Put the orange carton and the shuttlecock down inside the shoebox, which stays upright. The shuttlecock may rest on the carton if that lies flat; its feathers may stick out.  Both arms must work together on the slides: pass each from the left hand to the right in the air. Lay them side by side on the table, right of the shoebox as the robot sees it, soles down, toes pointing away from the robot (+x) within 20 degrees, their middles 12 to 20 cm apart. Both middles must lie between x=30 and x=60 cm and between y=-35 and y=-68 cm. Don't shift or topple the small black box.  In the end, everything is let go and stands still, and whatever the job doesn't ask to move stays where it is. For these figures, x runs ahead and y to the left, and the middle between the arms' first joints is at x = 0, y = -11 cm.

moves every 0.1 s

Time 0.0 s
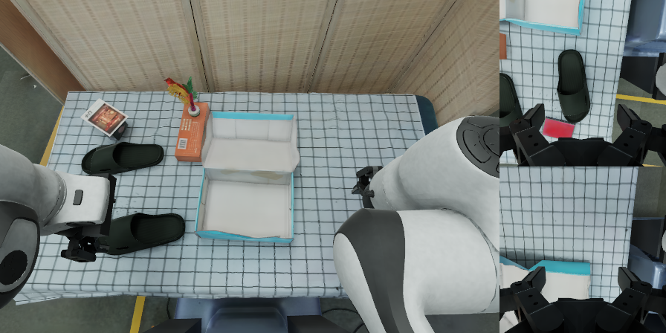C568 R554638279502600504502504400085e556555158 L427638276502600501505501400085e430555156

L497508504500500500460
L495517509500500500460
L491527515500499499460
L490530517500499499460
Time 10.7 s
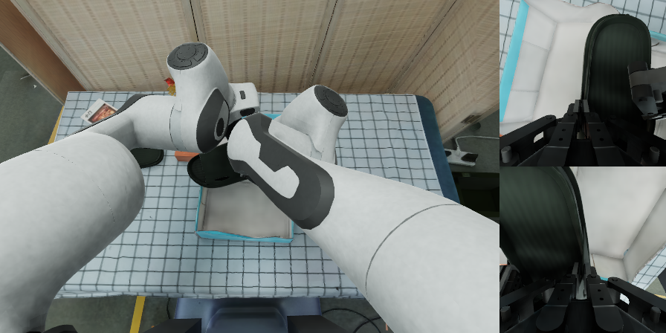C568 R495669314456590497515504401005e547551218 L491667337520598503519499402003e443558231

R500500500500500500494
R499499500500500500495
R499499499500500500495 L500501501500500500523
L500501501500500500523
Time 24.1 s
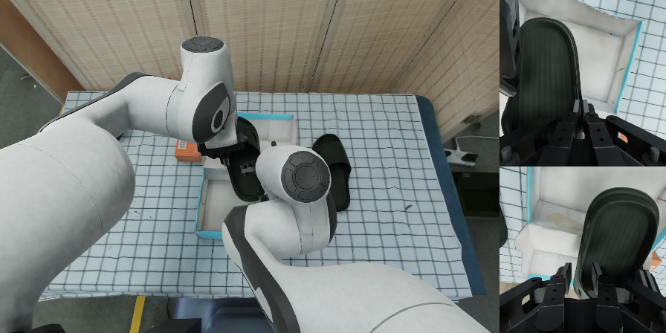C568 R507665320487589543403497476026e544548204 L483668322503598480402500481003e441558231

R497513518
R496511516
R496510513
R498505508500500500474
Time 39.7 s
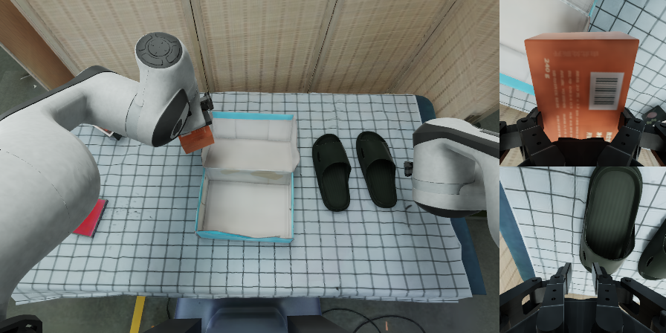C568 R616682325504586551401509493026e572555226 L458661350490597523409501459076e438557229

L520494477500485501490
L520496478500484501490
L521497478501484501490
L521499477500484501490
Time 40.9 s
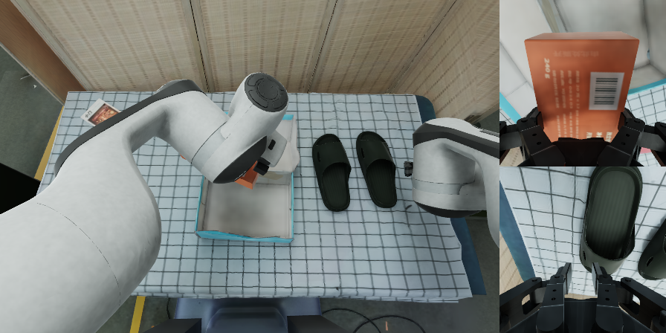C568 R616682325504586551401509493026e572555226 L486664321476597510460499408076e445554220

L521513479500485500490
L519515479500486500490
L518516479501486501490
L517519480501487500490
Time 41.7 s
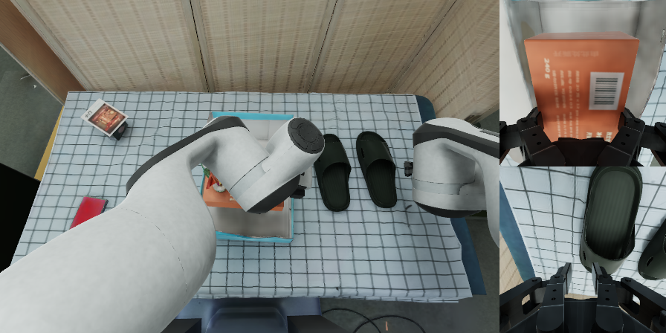C568 R616682325504586551401509493026e572555226 L500680304474597500494499400076e452557224

L504530489
L500532495
L500533498
L500534501
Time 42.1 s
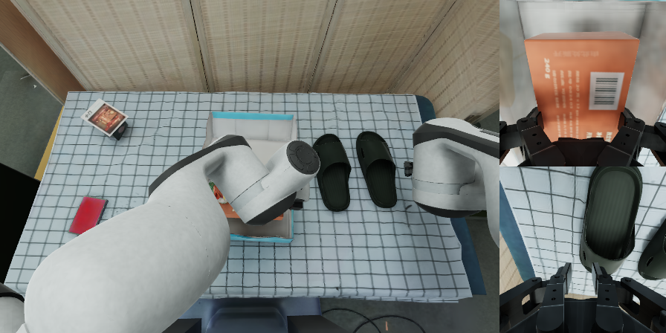C568 R616682325504586551401509493026e572555226 L500692301474597500495499400076e455560227

L500533502
L500529502
L501525502
L501517502
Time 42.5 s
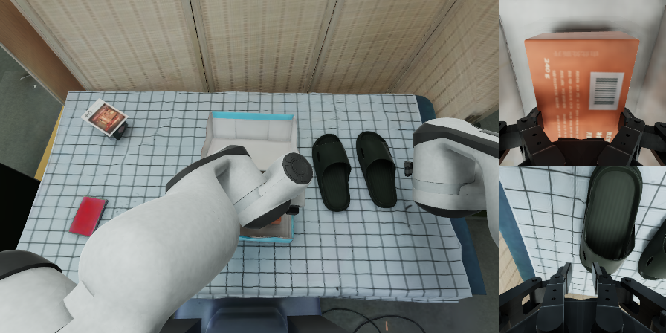C568 R616682325504586551401509493026e572555226 L500705300474597500495499400076e459565233

L501513503
L501506503501500500514
L501502503501500500509
L501500502500500501509
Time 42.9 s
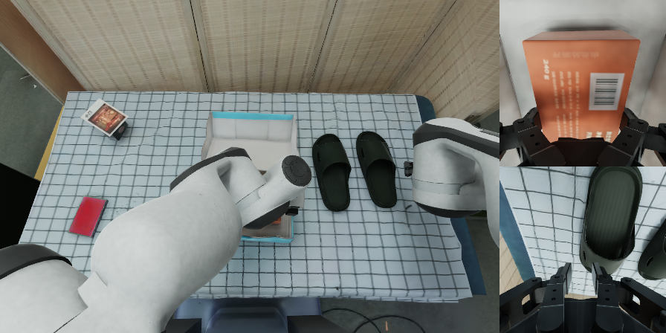C568 R616682325504586551401509493026e572555226 L500708301474597500495499400083e460566234

hold
L502493501
L504486501
L506472500
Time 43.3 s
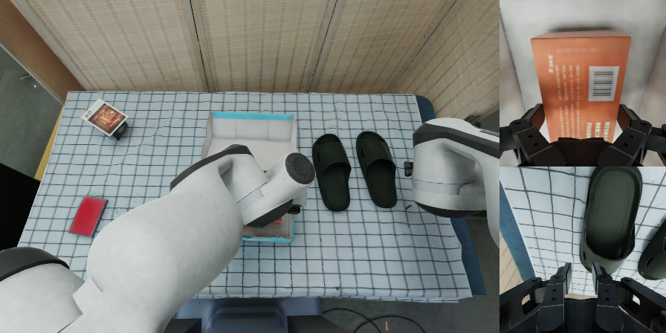C568 R616682325504586551401509493026e572555226 L501705301474596501495499400085e460566234

L508464499
L509455498
L509451498
L509448498
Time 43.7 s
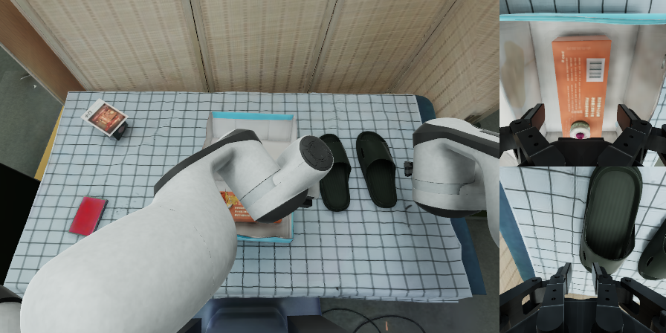C568 R616682325504586551401509493026e572555226 L505687301474596501495500400085e456559226

L509450498
L506465498
L504476499
L502492499
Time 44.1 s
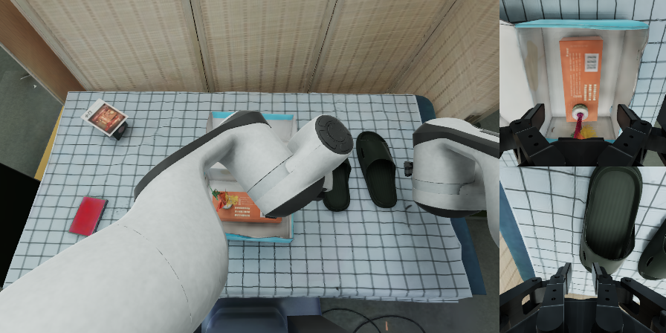C568 R616682325504586551401509493026e572555226 L508670301473596501495499400085e452556220

L501498499
hold
hold
hold
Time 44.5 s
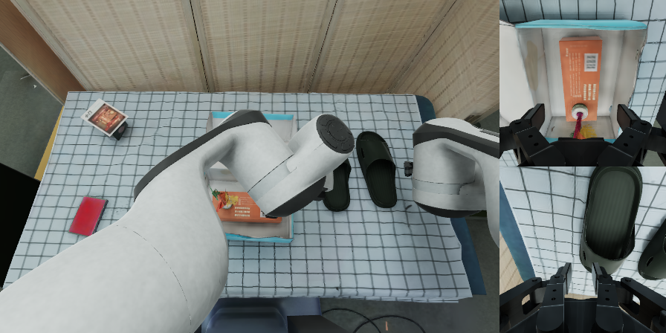C568 R616682325504586551401509493026e572555226 L508670301473596501495499400085e452556220

hold
hold
hold
hold
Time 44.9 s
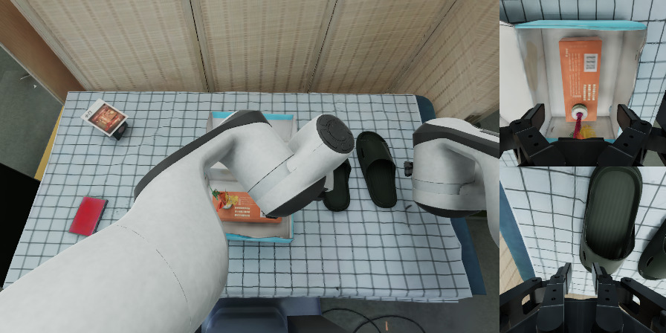C568 R616682325504586551401509493026e572555226 L508670301473596500495499400085e452556220

hold
hold
hold
hold
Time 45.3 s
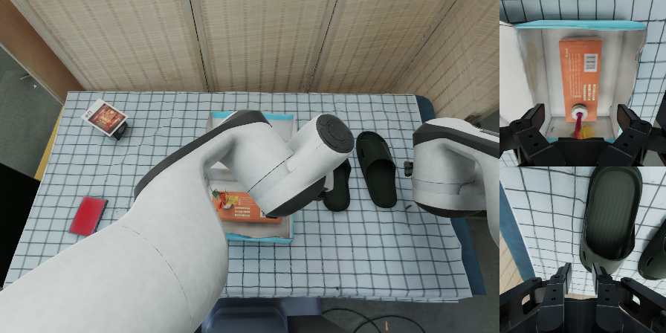C568 R616682325504586551401509493026e572555226 L508670301473596500495499400085e452556220

hold
hold
hold
hold
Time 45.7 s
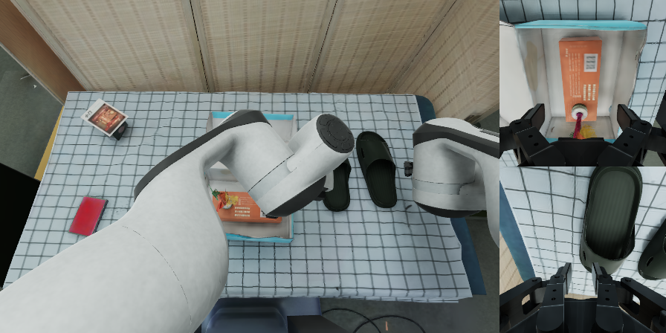C568 R616682325504586551401509493026e572555226 L508670301473596500495499400085e452556220

done
